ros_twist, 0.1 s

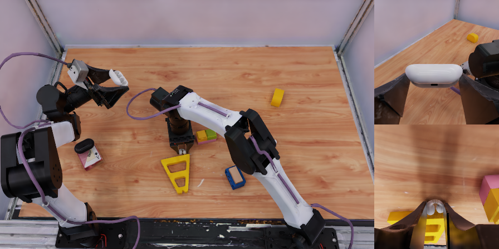R 286 47 13, 3 1 -100, 15 -99 0, 25. L 402 230 235, 57 -81 13, -82 -57 2, 68. Camera -160 -5 943, 50 3 -86, 2 -100 -3

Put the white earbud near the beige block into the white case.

right_twist: {linear: {x: -0.004, y: -0.022, z: 0.149}, angular: {x: -0.04, y: 0.06, z: 0.00}}
right_gripper: {position: 0.000}
left_twist: {linear: {x: 0.000, y: 0.000, z: 0.000}, angular: {x: 0.00, y: 0.00, z: 0.00}}
left_gripper: {position: 0.028}
